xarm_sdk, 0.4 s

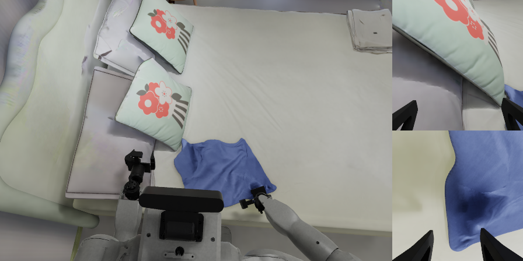R 331 -344 51, 33 -13 -94, 88 40 25, 49. L 452 246 232, 93 -1 -36, -1 -100 -2, 89. Camera 53 -29 1434, 41 3 -91, 8 -100 1
right.set_servo_cartesian([330.9, -344.4, 51.0, 165.0, 14.5, 110.6])
right.set_gripper_position(463)
left.set_servo_cartesian([452.0, 246.5, 232.3, -177.6, -68.8, -3.0])
left.set_gripper_position(844)

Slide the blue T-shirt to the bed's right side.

right.set_servo_cartesian([330.0, -342.3, 50.4, 165.0, 14.3, 110.8])
right.set_gripper_position(474)
left.set_servo_cartesian([452.0, 245.5, 230.1, -177.6, -68.8, -3.0])
